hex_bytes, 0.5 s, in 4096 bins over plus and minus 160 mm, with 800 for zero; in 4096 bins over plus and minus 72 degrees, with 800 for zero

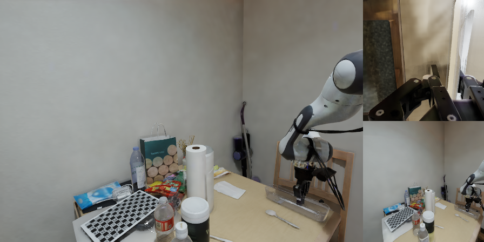R 540 521 765, -7 100 -5, -81 -9 -59, 25. Camera 539, -1 15 99, 100 4 0

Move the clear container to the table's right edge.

8037F56AC8008077F5CC0
